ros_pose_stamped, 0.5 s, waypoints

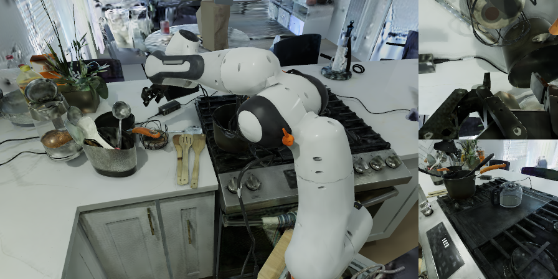R 775 -149 197, 53 13 -84, 5 98 18, 51. Camera 8 440 758, 49 -61 -63, -78 -62 0
pose: {position: {x: 0.7746, y: -0.1488, z: 0.1975}, orientation: {x: 0.050, y: 0.958, z: 0.082, w: 0.271}}
gripper: {position: 0.0513}

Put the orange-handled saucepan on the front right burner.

pose: {position: {x: 0.8237, y: -0.1799, z: 0.1924}, orientation: {x: 0.079, y: 0.938, z: 0.113, w: 0.317}}
gripper: {position: 0.0518}
